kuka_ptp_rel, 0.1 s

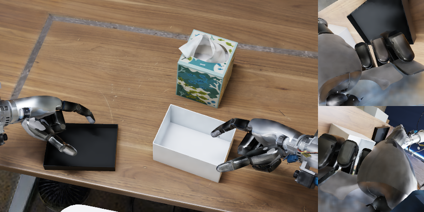R joints -20 -81 -63 -126 39 -3 6, 391 -45 150, -42 78 -46, -87 -21 44, 95, tips -32 -116 241, -31 -228 239, -3 -143 149, 20 -140 146, 38 -145 136. L joints 74 66 5 -92 -21 -20 -34, 404 260 85, -27 -80 -54, 93 -6 -37, 95, tips -32 112 242, -35 223 241, -4 148 149, 15 150 144, 34 154 132. Camera -75 -17 1017, 54 11 -84, 20 -98 0

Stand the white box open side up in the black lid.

R: PTP_REL {A1 -2.42, A2 -0.22, A3 2.08, A4 3.02, A5 1.32, A6 2.19, A7 3.00}
L: PTP_REL {A1 -2.52, A2 -0.87, A3 1.85, A4 -0.82, A5 0.01, A6 2.62, A7 -1.00}
